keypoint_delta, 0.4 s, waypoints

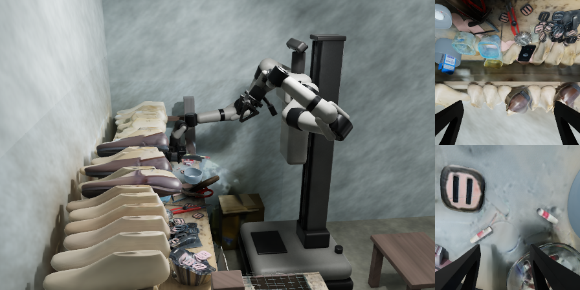R -223 813 1978, -8 100 -5, -90 -10 -43, 48. L 91 452 1574, -57 82 -2, 7 2 -100, 89. Camera 859, 0 34 94, 100 0 0

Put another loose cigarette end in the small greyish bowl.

R529503493473493554509503496
